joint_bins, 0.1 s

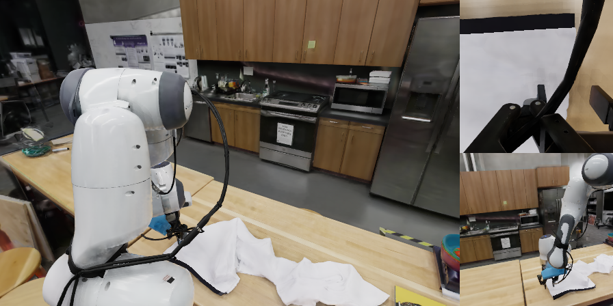R joints 17 16 15 -149 -20 165 53, 351 253 32, 1 -1 -100, 4 100 -1, 52. Camera -125 -302 742, 77 46 -44, 50 -87 -4

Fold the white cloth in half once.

129 130 126 129 127 129 129 150
